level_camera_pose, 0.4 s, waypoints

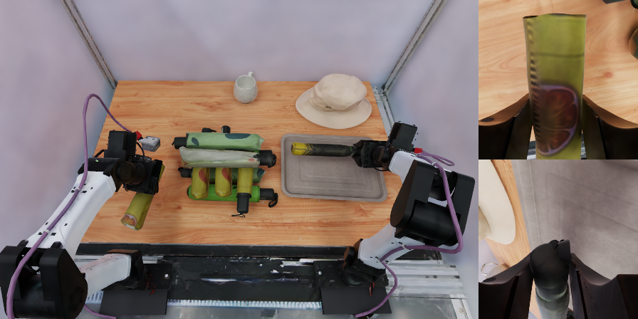R 393 799 496, 6 78 62, -5 62 -78, 34. L -289 758 352, 10 90 42, 97 1 -23, 45. Camera 859, -1 86 51, 100 2 0
R598700374506578562495562422034 L428689338510590542597501477045

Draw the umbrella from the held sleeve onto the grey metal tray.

R599698379507575566495567426010 L423700339502592539600499498024
